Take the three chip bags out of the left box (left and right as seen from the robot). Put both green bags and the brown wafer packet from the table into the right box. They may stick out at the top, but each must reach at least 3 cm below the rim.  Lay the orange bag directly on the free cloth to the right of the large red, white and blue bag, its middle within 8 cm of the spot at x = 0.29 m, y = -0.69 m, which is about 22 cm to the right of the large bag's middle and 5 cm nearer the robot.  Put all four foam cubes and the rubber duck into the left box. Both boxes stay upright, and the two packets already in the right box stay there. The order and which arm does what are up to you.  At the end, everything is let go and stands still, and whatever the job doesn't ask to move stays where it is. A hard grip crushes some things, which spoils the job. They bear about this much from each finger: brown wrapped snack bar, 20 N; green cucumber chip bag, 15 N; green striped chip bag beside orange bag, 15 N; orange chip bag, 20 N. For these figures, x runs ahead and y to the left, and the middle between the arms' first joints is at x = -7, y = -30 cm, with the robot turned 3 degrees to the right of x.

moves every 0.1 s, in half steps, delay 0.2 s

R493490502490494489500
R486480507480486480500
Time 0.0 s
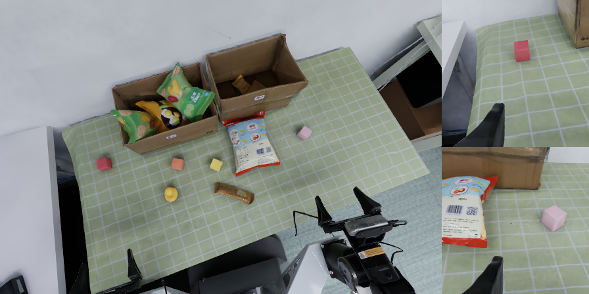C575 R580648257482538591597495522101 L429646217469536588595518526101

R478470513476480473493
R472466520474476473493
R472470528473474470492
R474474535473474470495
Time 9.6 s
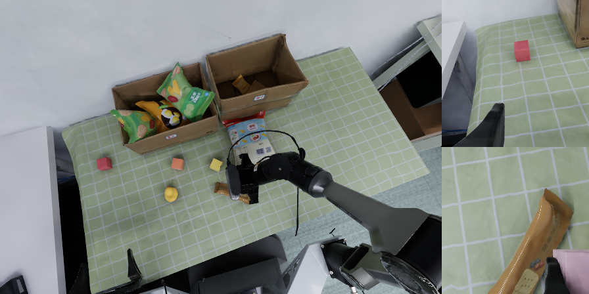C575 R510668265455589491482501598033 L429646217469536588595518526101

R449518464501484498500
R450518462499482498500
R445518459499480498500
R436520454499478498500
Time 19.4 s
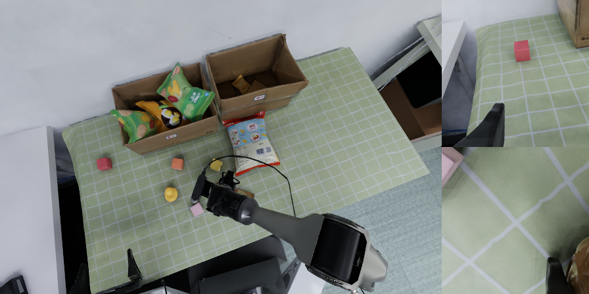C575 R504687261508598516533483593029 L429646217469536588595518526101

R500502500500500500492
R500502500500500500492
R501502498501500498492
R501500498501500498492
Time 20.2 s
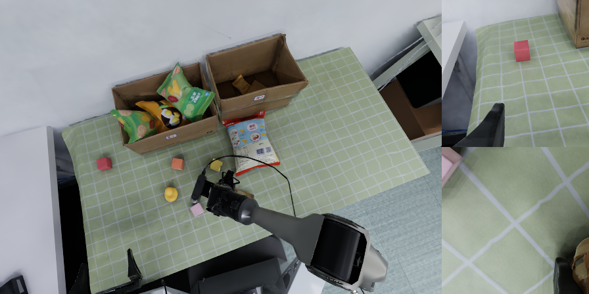C575 R504687262508598516533482593020 L429646217469536588595518526101

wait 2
R498494499
R498492499
R498488499
R498484499
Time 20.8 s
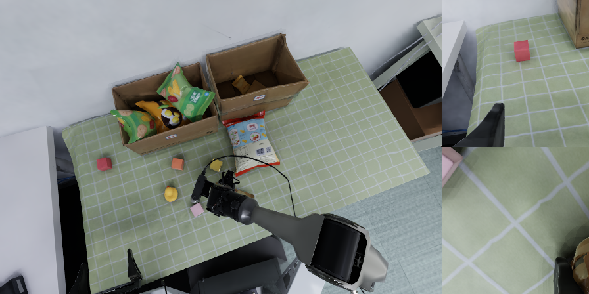C575 R504687262508598516532483593020 L429646217469536588595518526101

R498448499
R498412501
R498384516505502505500
R498372531508504510500
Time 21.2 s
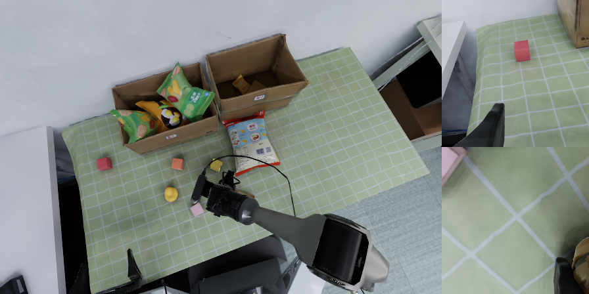C575 R505685261509599514532484593020 L429646217469536588595518526101

R506382564512510518500
R513392592515516522500
R516402612518518527500
R517404618519518530500
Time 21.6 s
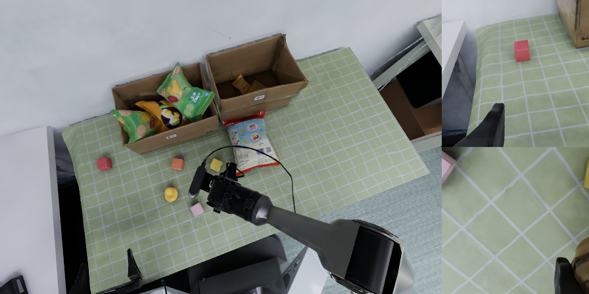C575 R505667267504598517536483591019 L429646217469536588595518526101

R516404620520518532500
R512402621520518534500
R511400623521518537500
R511398623522518535500
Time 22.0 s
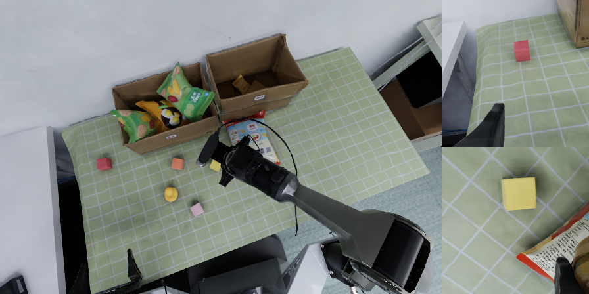C575 R509655285493597525549482585019 L429646217469536588595518526101

R511398623524518535500
R512396621524518535500
R514400621524516535500
R516406622522518533500
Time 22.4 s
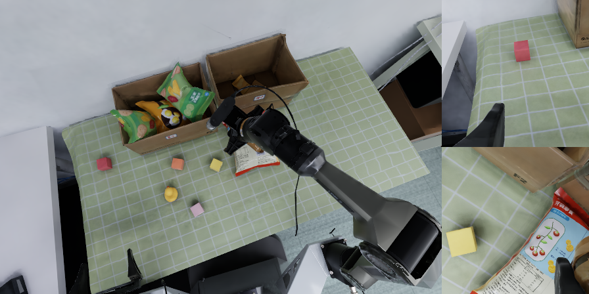C575 R512642304479591535561484577019 L429646217469536588595518526101

R515410624520518532500
R516410622520518532500
R515422609519516530500
R514434595518514525500
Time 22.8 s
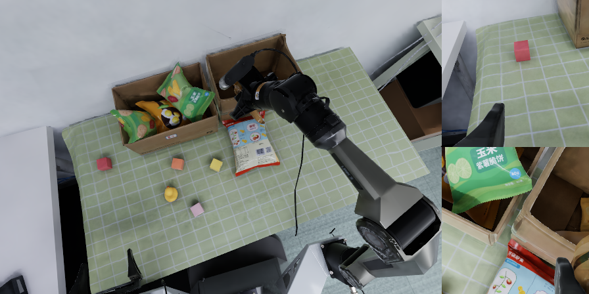C575 R514628324468582547572488569019 L429646217469536588595518526101

R513444586515512522500
R507458560512508516500
R510470563512510516500
R512480571514512518500
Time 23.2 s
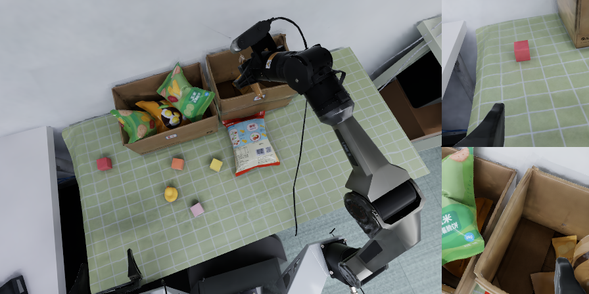C575 R516620340462574556578493562019 L429646217469536588595518526101

R515482587515514522500
R516508581511514520506
R513530568509510515500
R508548556505508512500
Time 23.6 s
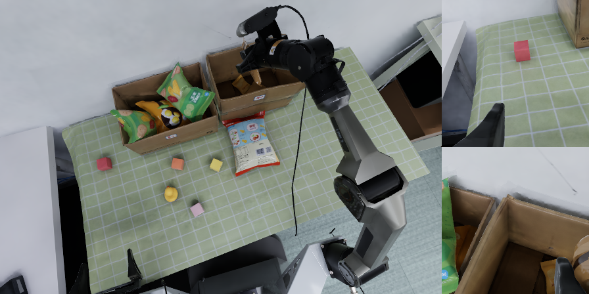C575 R518621351459568561582497557019 L429646217469536588595518526101

R502528538504506509500
R502538523499504502500
R502550515496502499500
R501560513496502499500
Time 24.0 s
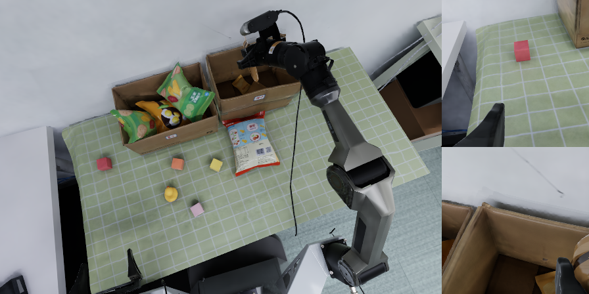C575 R519630358459566562584502554018 L429646217469536588595518526101

R501546511
R501550511497502497500
R503556513495502497500
R501562513493502496500
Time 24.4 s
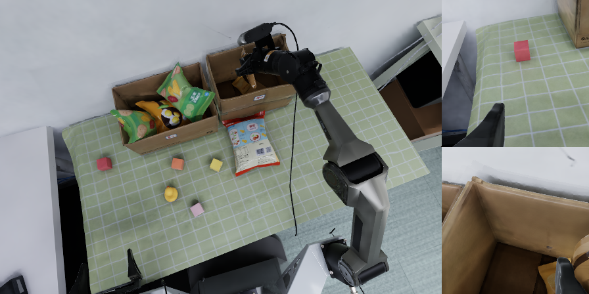C575 R519641359460570559585503553018 L429646217469536588595518526101

R501546511
R503532511499502498500
R503522511501502498500
R503520513501502498500
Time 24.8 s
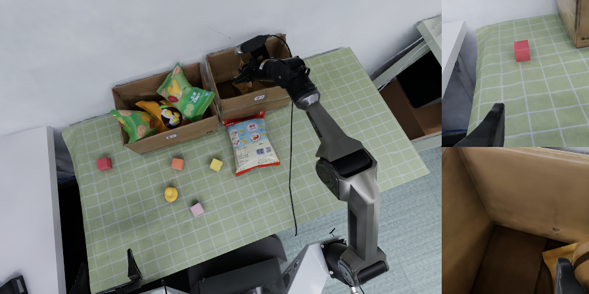C575 R519654359462575554585505553018 L429646217469536588595518526101

R503516513
R501508513502502499500
R503502513
R503500513502502499500
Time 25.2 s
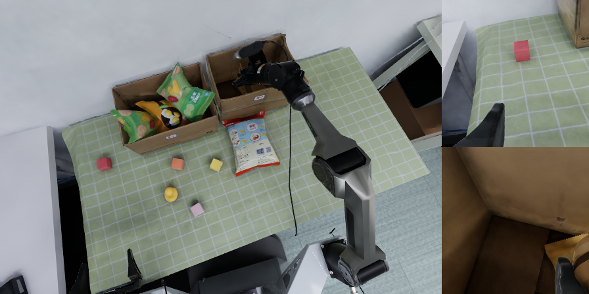C575 R519660359463577552585505553018 L429646217469536588595518526101

R503500511
R502500509
R504500507502502501500
R504496509
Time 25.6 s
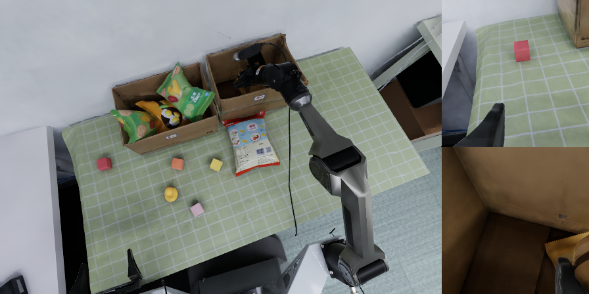C575 R519663360464578551585505553018 L429646217469536588595518526101

R502494509502502501522
R504492509504502499522
R504488507504502499513
R504486507
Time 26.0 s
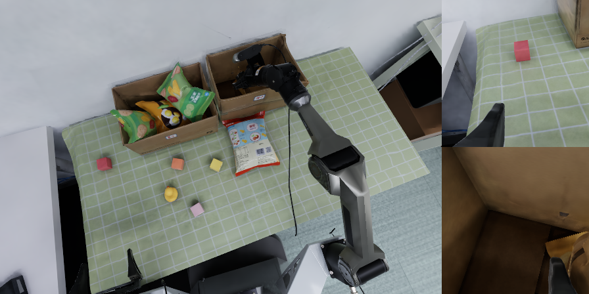C575 R519665360464578550585505553033 L429646217469536588595518526101

R504486507
R502486507
R502486507
R501488504
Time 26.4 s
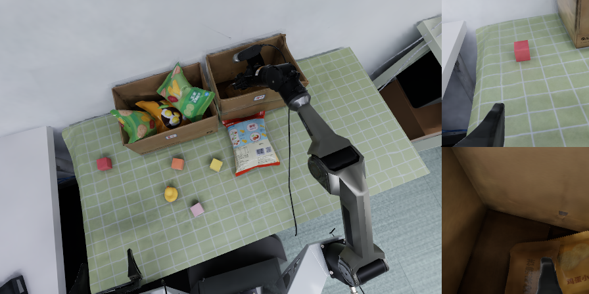C575 R519665360464578551585505553039 L429646217469536588595518526101

R499488504
R499490502
R499492502
R500494500
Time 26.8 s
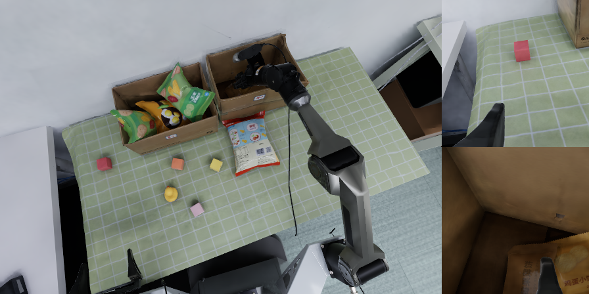C575 R519664360464578552585504552039 L429646217469536588595518526101

hold
hold
hold
R501504498
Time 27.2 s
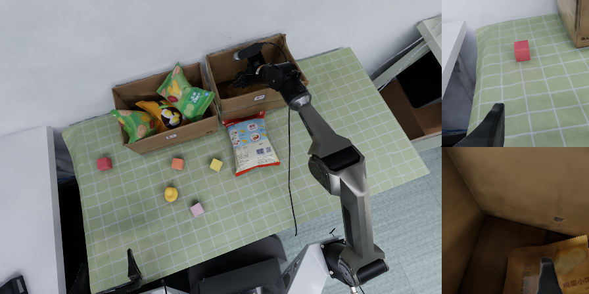C575 R519663361464577552585504552039 L429646217469536588595518526101

R500504500
R500504500
R501504498
hold
R500504500
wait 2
R506458491501500502500 L495458511492496492500
R513414483503500503500 L488416522483494485500
R515378473507500504500 L481388542478490480500
R514362469509498504500 L475384555479490476500
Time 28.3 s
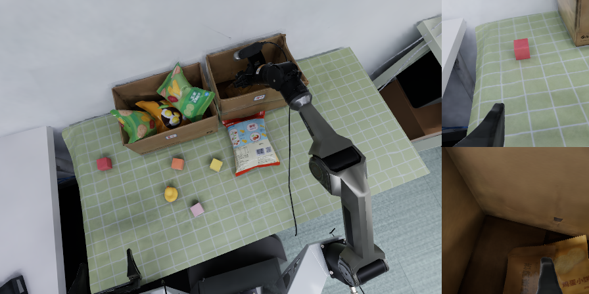C575 R520661360464577553585504552039 L428643218469539587595517526101

R481382456512492503510 L479404573478490474500
R451408444512486501510 L483416587476494473500
R428456442512482501518 L491440589477496477500
R411486446512478501514 L495458583479500484500
